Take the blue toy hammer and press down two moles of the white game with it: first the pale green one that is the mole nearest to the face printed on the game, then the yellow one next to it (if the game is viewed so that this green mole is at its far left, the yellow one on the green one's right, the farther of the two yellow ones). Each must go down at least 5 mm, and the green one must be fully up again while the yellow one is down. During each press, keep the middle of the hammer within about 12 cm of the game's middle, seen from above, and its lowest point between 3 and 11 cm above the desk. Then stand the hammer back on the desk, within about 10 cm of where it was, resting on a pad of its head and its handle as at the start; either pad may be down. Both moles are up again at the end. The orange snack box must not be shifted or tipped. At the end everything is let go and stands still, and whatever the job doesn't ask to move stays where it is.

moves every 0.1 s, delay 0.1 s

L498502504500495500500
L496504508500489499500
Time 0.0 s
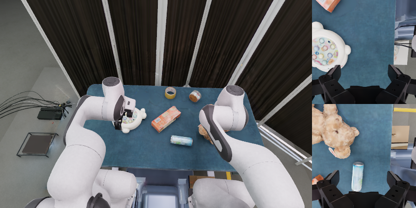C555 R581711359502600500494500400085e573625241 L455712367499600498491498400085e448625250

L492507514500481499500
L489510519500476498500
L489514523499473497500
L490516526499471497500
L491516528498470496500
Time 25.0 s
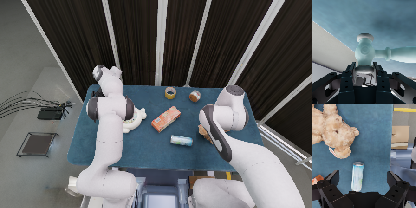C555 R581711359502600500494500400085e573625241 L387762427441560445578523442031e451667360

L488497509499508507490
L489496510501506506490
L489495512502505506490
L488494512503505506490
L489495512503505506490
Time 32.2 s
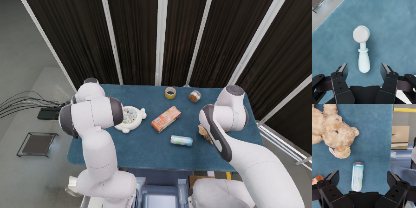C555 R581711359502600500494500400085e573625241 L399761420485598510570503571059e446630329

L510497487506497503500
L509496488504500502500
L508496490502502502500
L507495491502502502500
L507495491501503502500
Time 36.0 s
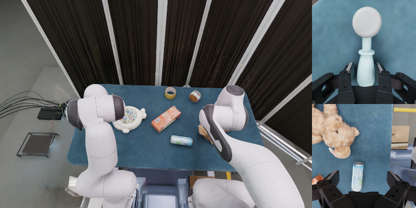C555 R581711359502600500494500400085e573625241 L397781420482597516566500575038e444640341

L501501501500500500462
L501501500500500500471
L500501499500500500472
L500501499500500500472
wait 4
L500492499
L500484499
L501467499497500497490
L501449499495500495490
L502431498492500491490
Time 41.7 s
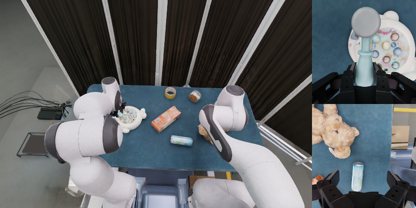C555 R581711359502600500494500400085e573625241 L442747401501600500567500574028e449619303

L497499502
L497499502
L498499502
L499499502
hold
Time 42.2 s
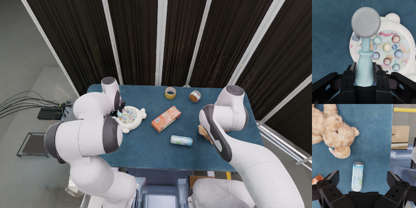C555 R581711359502600500494500400085e573625241 L441747402500600500566500575028e449619303

hold
hold
hold
hold
hold
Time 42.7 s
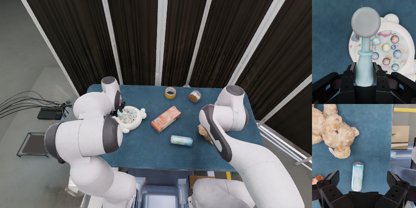C555 R581711359502600500494500400085e573625241 L441747402500600500566500575028e449619303

hold
L509506500
L518511500
L528519500
L533525500
L529525500
L521529501
L513529501
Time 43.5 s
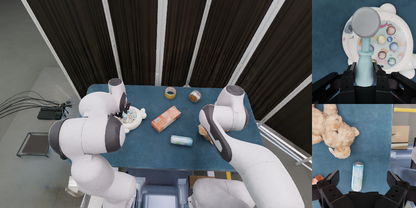C555 R581711359502600500494500400085e573625241 L449751401499600499567501575028e450620306

L507528501
L505523501
L506520501
L506517501
L506516501
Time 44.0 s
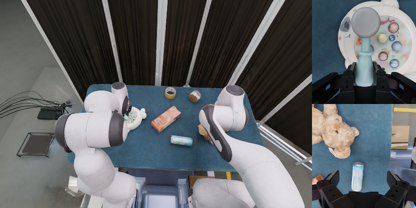C555 R581711359502600500494500400085e573625241 L450758401498600499567502574028e452621311

L507515501
L507515501
L507516501
L507515501
L507513501
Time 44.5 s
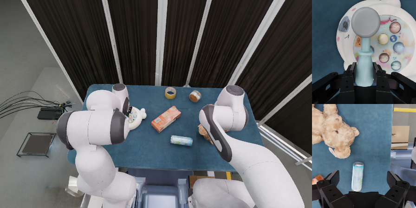C555 R581711359502600500494500400085e573625241 L450761402498600499567502574028e452622313

L506510500
L506508501
L506507500
L506507500
L505507500
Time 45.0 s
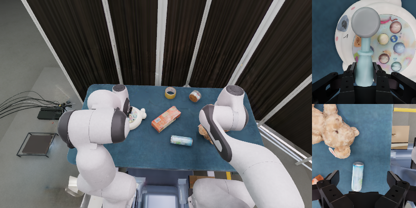C555 R581711359502600500494500400085e573625241 L451762402499600499566501575028e453623315

L503506499
L501503500
hold
L498499500
L498499500
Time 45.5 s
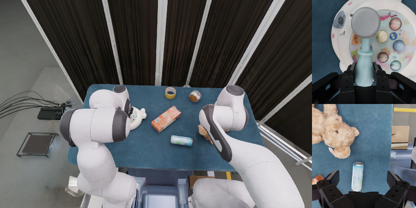C555 R581711359502600500494500400085e573625241 L452764401500600499566500575028e453623316

hold
hold
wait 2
L501489500
L501480500
L505471502
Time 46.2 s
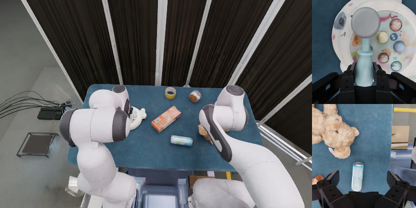C555 R581711359502600500494500400085e573625241 L452764402500600500566500575028e453623315

L510463502
L519467503
L526474504
L521483502
L517496500
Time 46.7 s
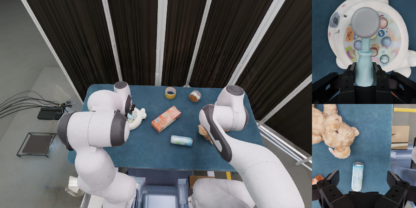C555 R581711359502600500494500400085e573625241 L457757404501600501567498574028e453622312

L512504500
L506505499499498502490
L503510500499498502490
L502513500
L501513501
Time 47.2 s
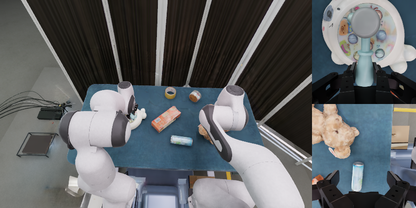C555 R581711359502600500494500400085e573625241 L461757404501600500568499574028e454622312

L501513501
L502512501
L502509501
L502509501
L502509501
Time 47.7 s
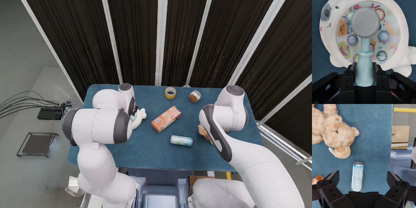C555 R581711359502600500494500400085e573625241 L461762404500600500568500573028e455623315

L502508501
L503506501
L503504501
L503503501
L503502501
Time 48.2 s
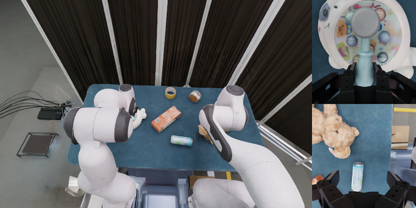C555 R581711359502600500494500400085e573625241 L461763404500600500568500573028e456624317

L503502501
L502502500
hold
hold
L497500501
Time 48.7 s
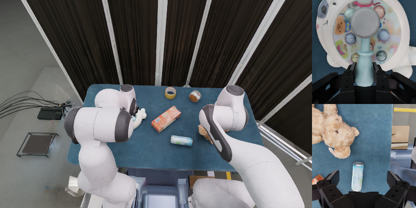C555 R581711359502600500494500400085e573625241 L462764404500600500566500575028e456624317

L497500501
L497499501
L498499501
hold
hold
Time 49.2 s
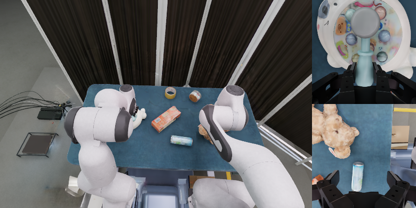C555 R581711359502600500494500400085e573625241 L461764404500600500566500575028e456624317

hold
L500489501
L500478501
L495459503500498501490
L490443504499495501490
L479445510500489502490
L468453514501484503490
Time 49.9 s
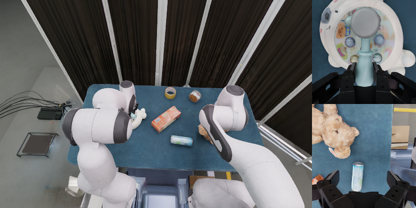C555 R581711359502600500494500400085e573625241 L460757407499600500564501577028e455623315

L469469512501485503490
L467484513500484504490
L466493516500483504490
L471497516499484504490
L468500521499483505490
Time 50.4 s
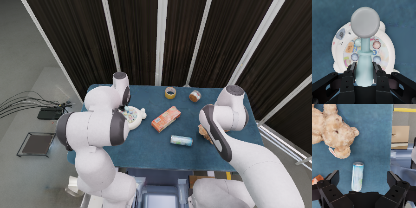C555 R581711359502600500494500400085e573625241 L449747415495600503547500588028e452622313

L465501525498482505490
L469501523498484505490
L466501525498483505490
L464500526498481505490
L468499523498483505490
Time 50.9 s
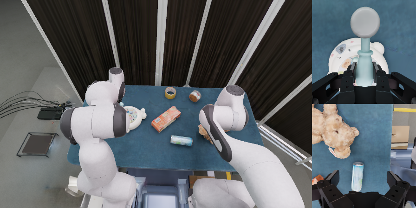C555 R581711359502600500494500400085e573625241 L436747424489599502524501597028e452626321

L466498525498483505490
L464498527497482506490
L468498524497484505490
L466498526497483505490
L464499527497481506490
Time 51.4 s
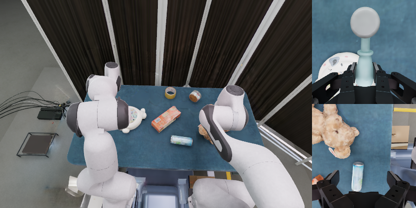C555 R581711359502600500494500400085e573625241 L426748433484599498505503600028e452630330

L468499524497483505490
L470508524497484504490
L472518524497484504490
L478520520498486503490
L485529517498490501490
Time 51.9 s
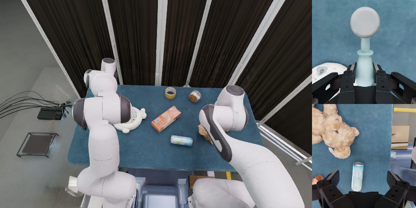C555 R581711359502600500494500400085e573625241 L413752441478597492482504598028e452639341

L491535513498492500490
L497526509499495499490
L500528507500496499490
L502529507501497498490
L503534506502498498490
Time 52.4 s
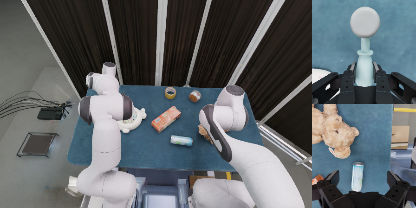C555 R581711359502600500494500400085e573625241 L410766443476596488477507597028e451648349

L503538506502498498490
L504535506502498498490
L504529506502498497490
L504520507502498497490
L503512508502499497490
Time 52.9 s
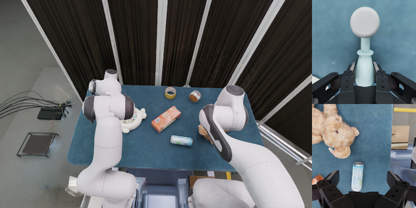C555 R581711359502600500494500400085e573625241 L410780443476596488477507597028e452654354

L503504508502499498490
L503502508502499498490
L503502508502499498490
L503502508502499498490
L503502508502499498490
L503502508502499498490
L503502508502499498531
L503502508502499498531
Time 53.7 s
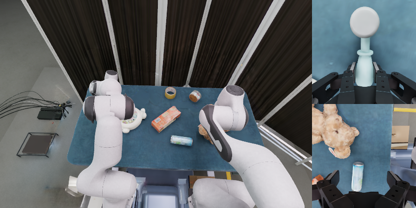C555 R581711359502600500494500400085e573625241 L410781443476596488477507597028e452656354

L503502508502499498531
L503502508502499498524
L503500506502499498511
L502498504
L502497502
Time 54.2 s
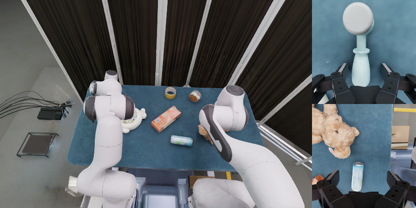C555 R581711359502600500494500400085e573625241 L410782444477597489475505597059e452657355

L502498501
L501498500
hold
hold
hold
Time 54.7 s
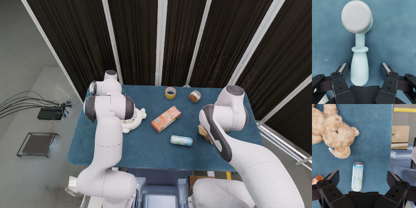C555 R581711359502600500494500400085e573625241 L410782445478597490475505597059e452657355

L503486500
L505474502
L510455503
L514438502
L515435499
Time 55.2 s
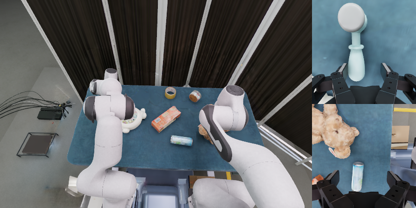C555 R581711359502600500494500400085e573625241 L412775448478597491476504597059e452655354

L513439496
L508459492
L502478489497499501500
L499491488497499502500
L497497488497499502500
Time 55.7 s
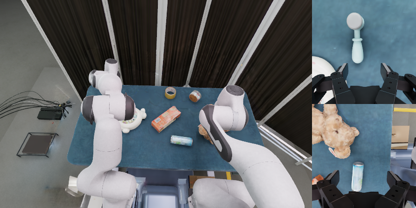C555 R581711359502600500494500400085e573625241 L416760450480598492476503597059e453649349

L497498489497500502500
L497497489497500502500
L498497491498500502500
L498496493
L499496495
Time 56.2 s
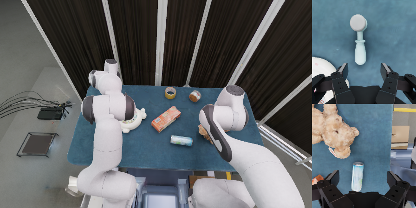C555 R581711359502600500494500400085e573625241 L415761448479597490476505597059e453648349

L500496496
L501496497
L501496498
L500498499
hold
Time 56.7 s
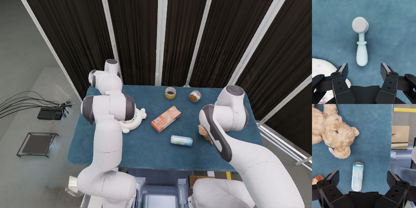C555 R581711359502600500494500400085e573625241 L415760447478597489477505597059e454647348

hold
L500502501
L500502501
L500501502
L500501502
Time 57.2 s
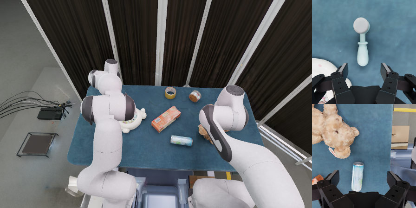C555 R581711359502600500494500400085e573625241 L415760447478597489476505597059e454647348

L500501502
L500501502
L500501502
L500501502
L500501502
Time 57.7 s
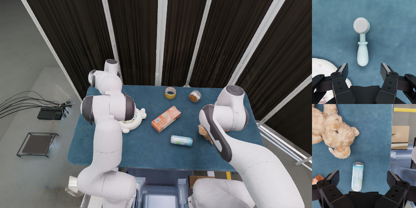C555 R581711359502600500494500400085e573625241 L415760447478597489476505597059e454647348

L500501502
L500501502
L500501502
L499501502
L499501502
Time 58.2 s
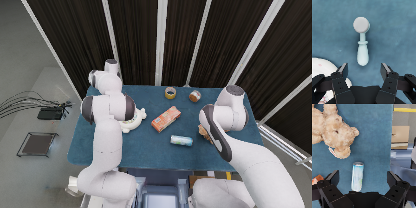C555 R581711359502600500494500400085e573625241 L416760447478597489476505597059e454647348

L499501502
L499501502
L499501502
done
